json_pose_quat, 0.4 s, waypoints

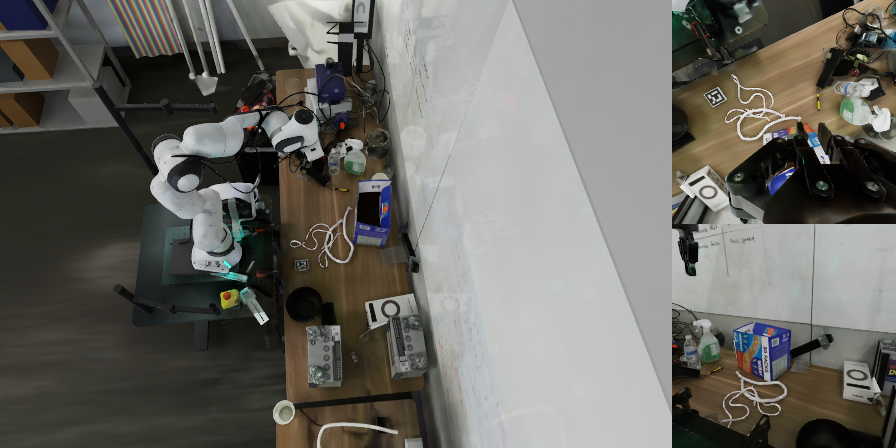R 399 277 505, 1 13 -99, 40 91 12, 23. Camera 450 -806 2053, 2 45 -89, 100 -7 -1
{"arm": {"position": [0.399, 0.277, 0.505], "rotation": [0.009, -0.203, -0.977, -0.064], "gripper": 0.023}}

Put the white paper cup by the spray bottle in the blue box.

{"arm": {"position": [0.503, 0.355, 0.438], "rotation": [-0.045, -0.415, -0.904, -0.098], "gripper": 0.024}}
